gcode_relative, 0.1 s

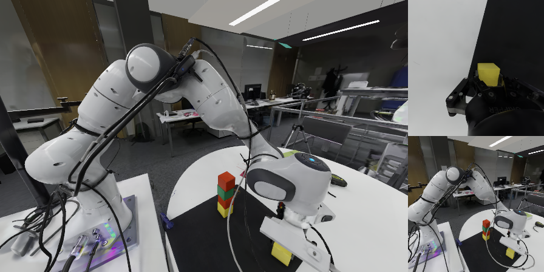R 512 -375 29, 0 1 -100, -34 94 1, 50. Camera 174 -492 540, 42 83 -37, 88 -46 -3

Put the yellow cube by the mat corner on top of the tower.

G91 G1 X-0.9 Y2.7 Z19.6 A0.0 B0.0 C-0.2 S10.1
